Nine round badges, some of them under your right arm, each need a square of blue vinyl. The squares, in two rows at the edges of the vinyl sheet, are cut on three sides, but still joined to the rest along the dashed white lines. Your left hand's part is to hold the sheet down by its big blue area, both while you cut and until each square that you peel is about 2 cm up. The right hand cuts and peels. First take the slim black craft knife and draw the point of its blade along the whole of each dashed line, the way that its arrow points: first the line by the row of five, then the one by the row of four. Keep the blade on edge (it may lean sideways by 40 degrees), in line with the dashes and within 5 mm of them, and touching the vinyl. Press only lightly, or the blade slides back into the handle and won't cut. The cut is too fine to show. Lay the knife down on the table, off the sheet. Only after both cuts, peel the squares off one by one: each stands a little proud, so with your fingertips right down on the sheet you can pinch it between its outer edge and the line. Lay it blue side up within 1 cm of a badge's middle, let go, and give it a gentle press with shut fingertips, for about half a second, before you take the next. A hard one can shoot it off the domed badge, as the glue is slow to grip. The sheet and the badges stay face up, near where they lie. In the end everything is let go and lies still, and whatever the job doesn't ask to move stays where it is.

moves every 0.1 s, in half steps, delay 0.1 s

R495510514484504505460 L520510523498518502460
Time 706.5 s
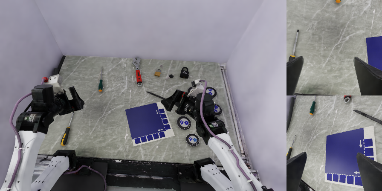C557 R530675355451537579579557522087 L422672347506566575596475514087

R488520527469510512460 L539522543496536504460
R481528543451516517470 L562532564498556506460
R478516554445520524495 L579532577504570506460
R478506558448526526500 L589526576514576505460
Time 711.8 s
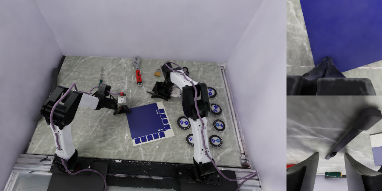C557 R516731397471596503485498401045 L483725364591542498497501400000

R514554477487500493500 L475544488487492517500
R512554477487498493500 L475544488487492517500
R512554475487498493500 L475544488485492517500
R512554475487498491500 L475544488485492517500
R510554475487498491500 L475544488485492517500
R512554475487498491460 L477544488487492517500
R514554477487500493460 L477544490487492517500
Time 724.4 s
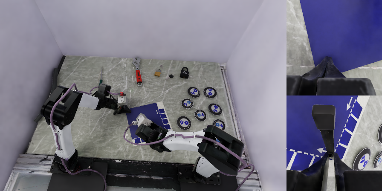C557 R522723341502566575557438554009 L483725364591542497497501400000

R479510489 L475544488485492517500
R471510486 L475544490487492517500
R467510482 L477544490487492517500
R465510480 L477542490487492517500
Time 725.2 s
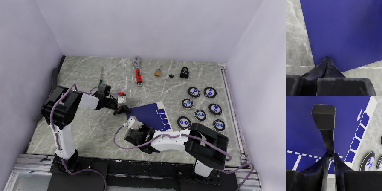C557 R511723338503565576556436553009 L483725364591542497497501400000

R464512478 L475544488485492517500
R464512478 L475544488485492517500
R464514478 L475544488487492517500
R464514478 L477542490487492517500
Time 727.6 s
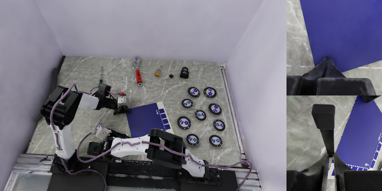C557 R475723329503564577557436552009 L483725364591542497497501400000

R481436491499500518491 L475544488487492517500
R495446492499500514491 L475544488485492517500
R500450494499498512491 L475544488485492517500
R500458494499498510491 L475544488485492517500
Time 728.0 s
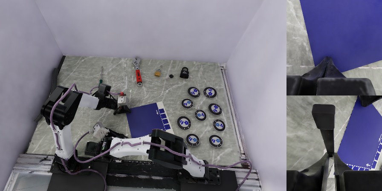C557 R473718329499564577561439551009 L483725364591542497497501400000

R502470494498498506491 L475544488487492517500
R504480494 L477544490487492517500
R504482494 L475544490487492517500
R504482494 L475544488487492517500
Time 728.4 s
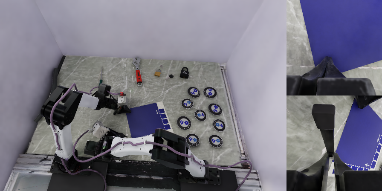C557 R472717329498564577562440551009 L483725364591542497497501400000

R506488496 L475544488485492517500
R508496495 L475544488485492517500
R510508497 L475544488485492517500
R510514497498500494491 L475544490487492517500
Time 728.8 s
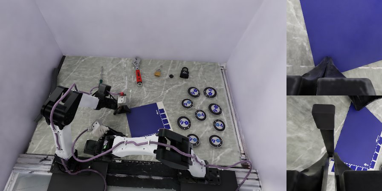C557 R472713328496564577564442551009 L483725364591542497497501400000

R508512497498500494491 L477542490487492517500
R504508500 L475544490487492517500
R500506500 L475544490487492517500
R500506502 L475544490487492517500
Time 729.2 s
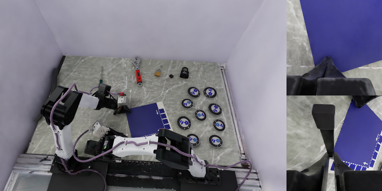C557 R473714328497564576562442552009 L483725364591542497497501400000

R498506502 L475544490487492517500
R498506502 L475544488487492517500
R498506502 L475544488487492517500
R498506502 L475544488487492517500
R498506500 L475544488485492517500
R498506500 L475544488485492517500
R498506500 L475544488485492517500
R498504500 L475544488487492517500
R498504500 L475544490487492517500
L475544490487492517500
L475544488487492517500
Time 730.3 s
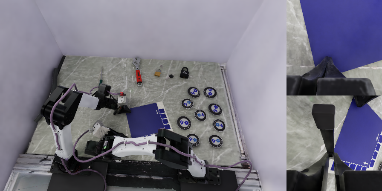C557 R473715328497565576562441552009 L483725364591542497497501400000

R496496500 L475544488487492517500
R496496500 L475544488487492517500
R523486512486486495491 L475544488485492517500
R550474523471472488491 L475544488485492517500
R579468537457452485491 L475544488485492517500
R594454554449438489491 L475544488487492517500
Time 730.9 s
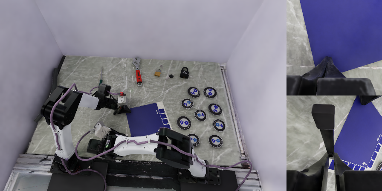C557 R479717329498573568553443563009 L483725364591542497497501400000

R588452562452422499491 L477542490487492517500
R576464561456410507491 L475544490487492517500
R568482562467398514491 L475544488487492517500
R559490566478390524491 L475544488487492517500
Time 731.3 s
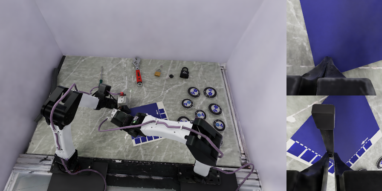C557 R495711340485586549535459584009 L483725364591542497497501400000

R549490577494386532491 L475544488487492517500
R536482584509386543491 L475544488485492517500
R518478589528388552491 L475544488485492517500
R508474592540390557491 L475544488485492517500
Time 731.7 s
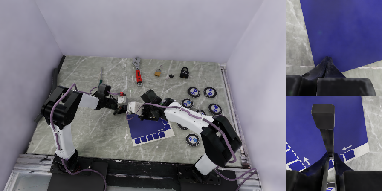C557 R512713356458587527499470595009 L483725364591542497497501400000

R498470594552396561491 L475544488487492517500
R490472597558400560491 L477544490487492517500
R484480585560410558491 L475544490487492517500
R477474580562420556491 L475544488487492517500
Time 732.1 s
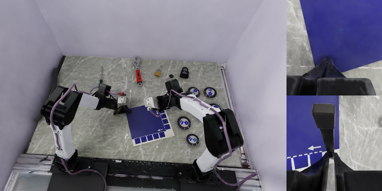C557 R518715372432571519474452584009 L483725364591542497497501400000

R468454566562434552491 L475544488485492517500
R466444556557446548491 L475544488485492517500
R468450526540462533491 L475544488485492517500
R472464504526474522491 L475544490487492517500
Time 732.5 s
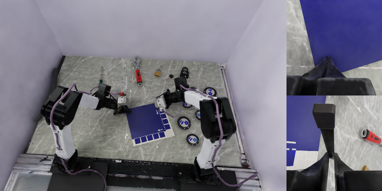C557 R517715381418555515466432565009 L483725364591542497497501400000

R479478483511484511491 L477542490487492517500
R482490473504490506491 L475544490487492517500
R485500463498492500491 L475544490487492517500
R491508455496494496491 L475544488487492517500
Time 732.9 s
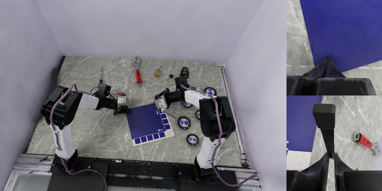C557 R516715381417554514465429561009 L483725364591542497497501400000

R495506458496496494491 L475544490487492517500
R497500462498498496491 L475544488487492517500
R500490472 L475544488487492517500
R498484476502498500491 L475544488485492517500
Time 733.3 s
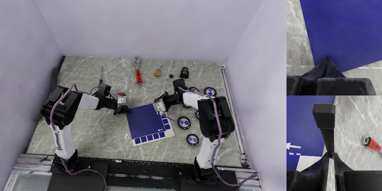C557 R516719377419558512461433563009 L483725364591542497497501400000

R497480482 L475544488485492517500
R495478484 L475544488485492517500
R495478482500496506491 L477544490487492517500
R495478482500496506491 L475544490487492517500
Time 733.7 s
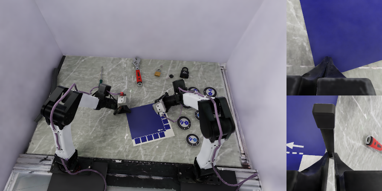C557 R516719377421560512460434563009 L483725364591542497497501400000

R493480484500496506491 L475544490487492517500
R493486486500496506491 L475544488487492517500
R493494488498496506491 L475544488487492517500
R493500490496496504491 L475544488487492517500
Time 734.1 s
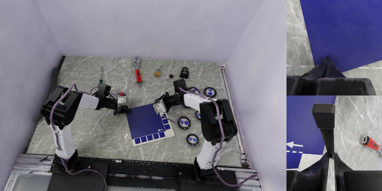C557 R516717375420559513460433562009 L483725364591542497497501400000

R494500494 L475544488485492517500
R496500498 L475544488485492517500
L475544488485492517500
R498500504 L475544488487492517500
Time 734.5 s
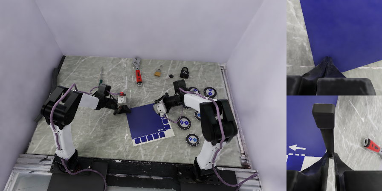C557 R516717374419558511461433563009 L483725364591542497497501400000

R498500504 L477544490487492517500
R500500504 L475544490487492517500
R500500506 L475544488487492517500
R500500506 L475544488485492517500
R500500506 L475544488487492517500
R500500506 L475544488485492517500
R500500506 L475544488487492517500
R500502504 L475544488487492517500
R500504502 L475544490487492517500
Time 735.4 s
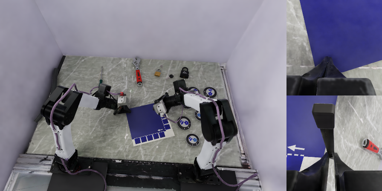C557 R516716374419557511461433563009 L483725364591542497497501400000

R500504502 L475544488485492517500
R500504500 L475544488485492517500
L475544488487492517500
L477544490487492517500
L477544490487492517500
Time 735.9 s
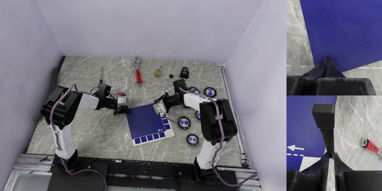C557 R516716374419558511461433563009 L483725364591542497497501400000

R502510494500502496491 L475544488485492517500
R503516488497502492491 L475544488485492517500
R503520486497502490491 L475544488485492517500
R507522483495504488491 L475544490487492517500
R511522485495504488491 L475542490487492517500
R513522487495506490491 L477544490487492517500
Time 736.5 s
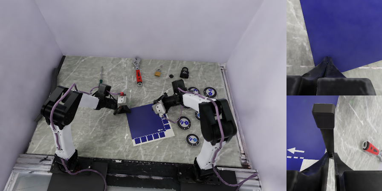C557 R514717374419558510459433562009 L483725364591542497497501400000

R515520487495506490491 L475544490487492517500
R513520485495506492491 L475544490487492517500
R513520485495506492491 L475544488487492517500
R513518487495506492491 L475544488487492517500
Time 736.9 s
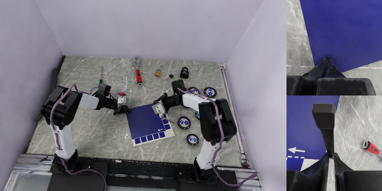C557 R515718373420560510458434563009 L483725364591542497497501400000

R510510493498504494491 L475544488487492517500
R506500502 L475544488485492517500
R502496502 L475544488485492517500
R502494500 L475544488485492517500
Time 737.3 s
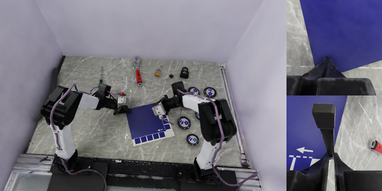C557 R516720372422562510458437565009 L483725364591542497497501400000

R500492500 L475544490487492517500
R500492502 L475544490487492517500
R498490502 L477542490487492517500
R498494502 L475544488487492517500
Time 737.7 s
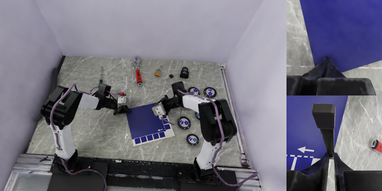C557 R516720372422562510458437565009 L483725364591542497497501400000

R498496502 L475544490487492517500
L475544488487492517500
L475544488487492517500
L475544488487492517500
R501504492496502496491 L475544488485492517500
R503510482493502492491 L475544488485492517500
R504514476493502490491 L475544488485492517500
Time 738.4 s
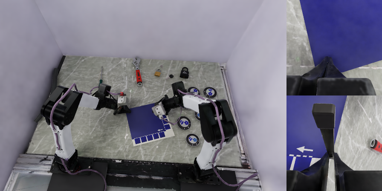C557 R516720372423562510458437565009 L483725364591542497497501400000

R506516472491502493491 L475544488487492517500
R508518473491502493491 L475544490487492517500
R508516475492502495491 L475542490487492517500
R508516473492500495491 L475544488487492517500
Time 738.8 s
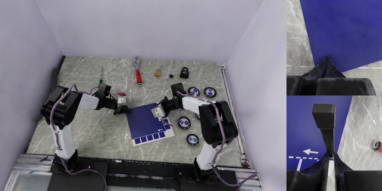C557 R516721369424564509456439566009 L483725364591542497497501400000

R508514471492500495491 L475544488487492517500
R510516467490500495491 L475544490487492517500
R514516463487502493491 L475544488487492517500
R515518459487502493491 L475544488485492517500
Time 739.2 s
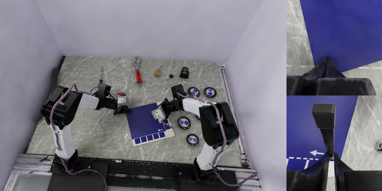C557 R517722366425565508456440567009 L483725364591542497497501400000

R515516457487502493491 L475544488485492517500
R515514453488502495491 L475544488487492517500
R515514451490502495491 L475544490487492517500
R515514449490502495491 L475544490487492517500
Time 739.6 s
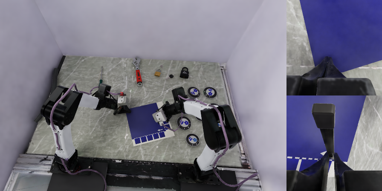C557 R519722361425566507455442568009 L483725364591542497497501400000

R514514447490502495491 L475544488487492517500
R515514449490500495491 L475544488487492517500
R517514449490500495491 L475544488487492517500
R517514451490500495491 L475544488485492517500
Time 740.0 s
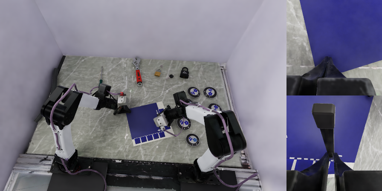C557 R520722354426567507455443569009 L483725364591542497497501400000

R517514449489500493491 L475544488485492517500
R516514447491502493491 L475544488485492517500
R516516447492502495491 L475544488487492517500
R516516447492502495491 L475544490487492517500
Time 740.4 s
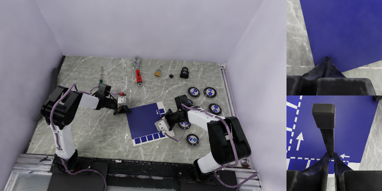C557 R522722349426567506455444570009 L483725364591542497497501400000

R517516451492500495491 L477544490487492517500
R517516451492500495491 L475544488487492517500
R517516449492500495491 L475544488487492517500
R516516447492500495491 L475544488485492517500
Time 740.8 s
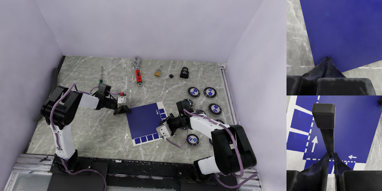C557 R524722342427568507455444570009 L483725364591542497497501400000

R516516445492500495491 L475544488485492517500
R516516447490500495491 L475544488485492517500
R518518445490500495491 L475544488487492517500
R518518445488502495491 L475544490487492517500
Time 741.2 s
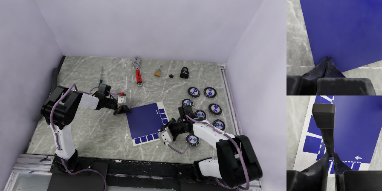C557 R525722336427568507455444569009 L483725364591542497497501400000

R518520443487502493491 L475544490487492517500
R518518445490500495491 L475544488487492517500
R518518447490500495491 L475544488487492517500
R515516455492500495491 L475544488487492517500
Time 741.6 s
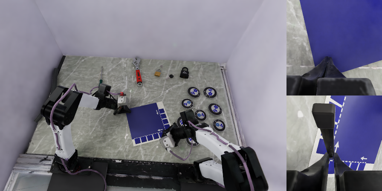C557 R527722330427568507455443569009 L483725364591542497497501400000

R512514463494500494491 L475544488485492517500
R508502475500500498491 L475544488485492517500
R507496482504500500491 L475544488485492517500
R505484490508500501491 L475544490487492517500
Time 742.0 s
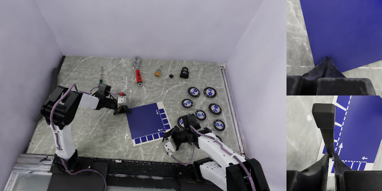C557 R527721327426567510455441567009 L483725364591542497497501400000

R502476496512500503491 L477544490487492517500
R502472502514500503491 L475544490487492517500
R500470504516500503491 L475544490487492517500
R502486498508500501491 L475544488487492517500
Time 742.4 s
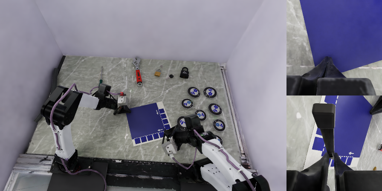C557 R527713329423561519458429557009 L483725364591542497497501400000

R504502494 L475544488487492517500
R505516492492500497491 L475544488487492517500
R505522490490500495491 L475544488485492517500
R503522490490500495491 L475544488485492517500
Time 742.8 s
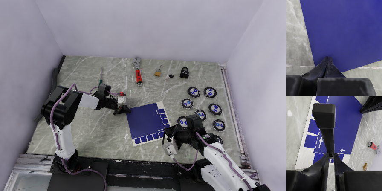C557 R527710329422559522459427554009 L483725364591542497497501400000

R503522490490500495491 L475544488485492517500
R505520492490500497491 L475544488487492517500
R504514494494500496491 L475544490487492517500
R502506498 L475544490487492517500
